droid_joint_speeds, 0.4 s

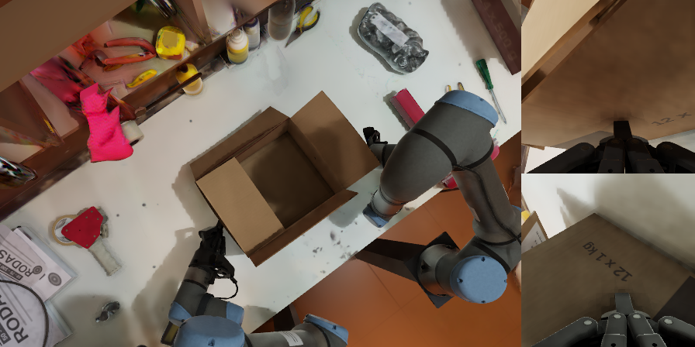R joints -81 -143 -139 62 119 98, 490 -178 97, 57 59 -57, -71 1 -70, 0. L joints -51 -128 -141 -8 30 153, 498 196 92, 49 -71 -50, -71 1 -70, 0. Camera 430 92 1373, 10 -7 -99, -59 -81 0

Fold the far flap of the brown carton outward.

[-0.03, 0.01, 0.00, -0.02, 0.02, -0.02, 1.00, 0.02, 0.01, 0.01, -0.05, 0.00, 0.04, 1.00]
